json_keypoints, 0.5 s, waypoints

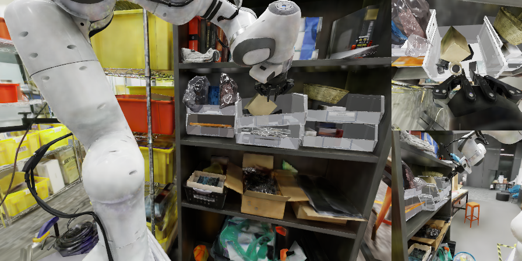R 591 -73 235, 67 31 -68, 48 -87 8, 22. Camera -100 -380 289, 65 71 -27, 74 -67 1
{"arm": {"points": [511.1, -110.0, 316.6, 581.4, -55.1, 233.6, 601.4, -91.6, 237.0]}}

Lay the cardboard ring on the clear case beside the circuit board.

{"arm": {"points": [517.3, -106.2, 292.0, 589.1, -51.9, 209.9, 609.4, -88.4, 214.2]}}
